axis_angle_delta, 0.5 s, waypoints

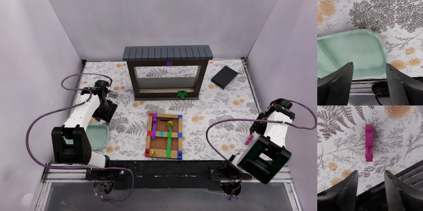R 162 -440 91, 19 -16 -97, -64 -77 0, 37. L 241 327 105, 14 10 -98, -30 -94 -14, 47. Camera -179 23 949, 51 2 -86, 0 -100 -2

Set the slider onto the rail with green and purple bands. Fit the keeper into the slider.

right position: 0.0 0.0 0.0; rotation: 0.62 0.52 0.59 0.2; gripper: 3.8
left position: 8.9 17.7 -3.2; rotation: -0.38 -0.12 -0.92 29.2; gripper: 4.7
